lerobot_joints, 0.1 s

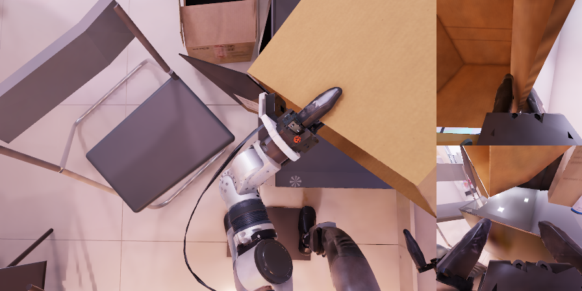R joints 6 -15 -19 56 16 -52 56, 196 -225 101, 90 36 -25, 38 -93 0, 79. L joints -61 7 73 66 -90 80 21, 418 52 362, 62 -71 35, 22 58 78, 4. Camera 299 208 846, 9 4 -100, 3 -100 -3
{"right_j1.pos": 5.8, "right_j2.pos": -14.8, "right_j3.pos": -19.0, "right_j4.pos": 55.9, "right_j5.pos": 16.4, "right_j6.pos": -52.1, "right_j7.pos": 55.8, "right_grip.pos": 100, "left_j1.pos": -61.3, "left_j2.pos": 7.1, "left_j3.pos": 73.2, "left_j4.pos": 66.0, "left_j5.pos": -89.5, "left_j6.pos": 79.7, "left_j7.pos": 21.3, "left_grip.pos": 6}

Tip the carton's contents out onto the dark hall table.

{"right_j1.pos": 5.8, "right_j2.pos": -14.8, "right_j3.pos": -19.0, "right_j4.pos": 55.9, "right_j5.pos": 16.4, "right_j6.pos": -52.1, "right_j7.pos": 55.8, "right_grip.pos": 100, "left_j1.pos": -60.9, "left_j2.pos": 5.1, "left_j3.pos": 73.8, "left_j4.pos": 65.7, "left_j5.pos": -89.8, "left_j6.pos": 80.8, "left_j7.pos": 21.0, "left_grip.pos": 0}
